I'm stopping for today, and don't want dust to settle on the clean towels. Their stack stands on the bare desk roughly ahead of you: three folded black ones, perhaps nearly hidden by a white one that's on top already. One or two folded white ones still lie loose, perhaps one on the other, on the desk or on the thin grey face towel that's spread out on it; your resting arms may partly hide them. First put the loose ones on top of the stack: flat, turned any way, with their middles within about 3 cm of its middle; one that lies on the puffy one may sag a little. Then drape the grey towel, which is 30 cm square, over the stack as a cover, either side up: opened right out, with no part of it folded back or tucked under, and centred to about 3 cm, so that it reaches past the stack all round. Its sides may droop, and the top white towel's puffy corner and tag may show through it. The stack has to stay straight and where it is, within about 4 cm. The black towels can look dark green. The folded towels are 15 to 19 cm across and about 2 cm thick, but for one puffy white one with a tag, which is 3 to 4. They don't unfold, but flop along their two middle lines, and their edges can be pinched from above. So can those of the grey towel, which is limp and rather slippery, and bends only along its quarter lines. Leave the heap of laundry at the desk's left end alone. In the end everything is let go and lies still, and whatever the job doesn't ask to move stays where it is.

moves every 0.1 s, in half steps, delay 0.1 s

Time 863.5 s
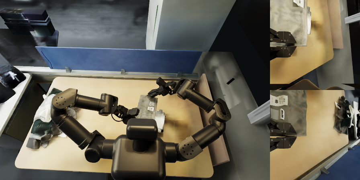C556 R534766416435574516523500597009e627706337 L519765346565574485477500403009e404676344

R576490503500504500493 L565492496500506500492
R573498498 L566502493
R572508492 L568510487
R567514491500504500493 L560514485
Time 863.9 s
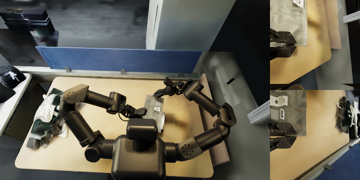C556 R548765416435574516524500597009e632707330 L532765345565574484475501403009e417673351

R563524488 L558522482
R562530485 L561530479
R554532485 L551530478
R548540490 L544538481
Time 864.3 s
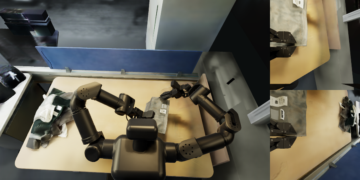C556 R560769413435574517525500597009e636709322 L544770342565574484475501403009e430674358

R546552489 L544550483e550550538
R537546491 L533544484e535550532
R531550492 L529546485
R526552494 L526554488
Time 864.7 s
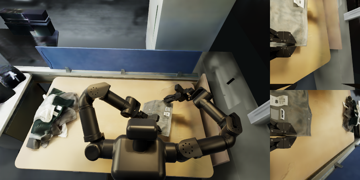C556 R568778411435574517525500597009e638711318 L552778340565574484475501403009e439682365

R522550493 L518548486
R516542496 L513540491e509554519
R511536497 L511536497e502558517
R510536494 L512530495
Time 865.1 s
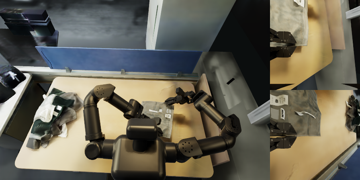C556 R572787410435574517526500597009e638713317 L555788339565575484474501403009e444690368

R507528496 L509524496
R503520497 L505518497
R499516498 L502516501e492536506
R497516497 L501514502e488540507
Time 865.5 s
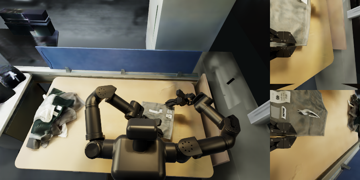C556 R573791409435574517526500597009e638714317 L557792339565574483474501403009e445697370

R497518497 L504512501
R497516497 L502512499
R497516497 L502514501
R497512497 L500512500e493528502
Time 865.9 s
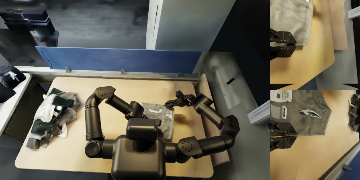C556 R573794408435574517526500597009e638715317 L557795340565574483475500403009e444702371

R499508498 L501506498e491524502
L501500496
hold
hold
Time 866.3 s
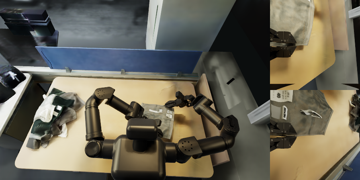C556 R573796408435574517526500597009e638715317 L557796340565574483475500403009e443705371

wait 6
R499500502500500500517 L501500498500502500516
R499500502500500500517 L500500500500502500516
R500500500500500500514 L501500502500500500513
R498500499500500500505 L501500502500500500506
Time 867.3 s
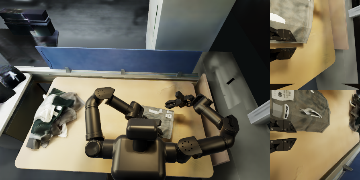C556 R573796408435574517526500597021e638715318 L557796340565574482474500403020e443705371

hold
hold
hold
hold
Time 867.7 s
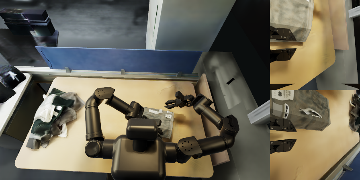C556 R573796408435574517526500597024e638715318 L557796340565574483474500403023e443705371

R503484505500500500507 L498484493500500500507
R503468511500500500507 L497468487500500500507
R511440521502500501515 L490444485501500498515
R521426524502500501512 L481432487502500499512e463466490
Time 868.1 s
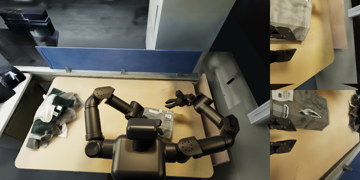C556 R573792409436575516526501597030e638714317 L556792338564574482474499403029e442702371

R529422522504502501515 L473430491502500501515e456464486
R533428517504502501510 L471432490500500500510
R528446511502502501509 L477448494501500498510
R520460511502502499505 L484464498502500499506
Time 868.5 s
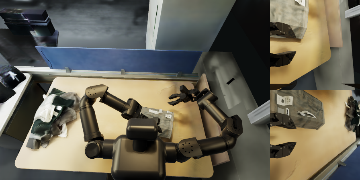C556 R578779411435574517526501597046e638712316 L551779336565574482474499403045e434696368

R511478507 L490484497
R505488505 L496494499
R502496501
R502496501
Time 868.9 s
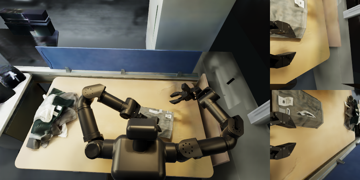C556 R580776412436575517526500597050e639711316 L550776335565574483474500403049e432693367

R502496501
R503496503
hold
hold
hold
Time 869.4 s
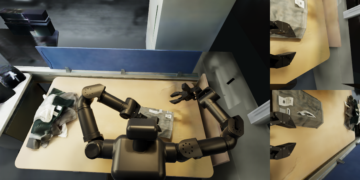C556 R580776412436575518526500596050e639711316 L550776335565574483474500403049e432693367

hold
hold
hold
hold
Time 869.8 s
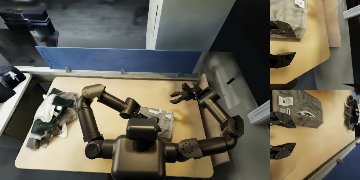C556 R580775413436575518526500596050e639711316 L550776335565574483474500403049e432693367

hold
hold
hold
hold
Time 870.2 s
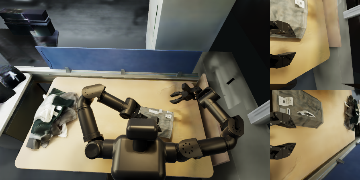C556 R580775413436575518526500596050e639711316 L550776335565574483474500403049e432693367

hold
hold
hold
hold
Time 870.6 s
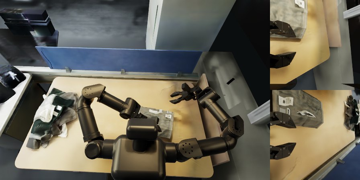C556 R580775413436575518526500596050e639711316 L550776335565574483474500403049e432693367

done
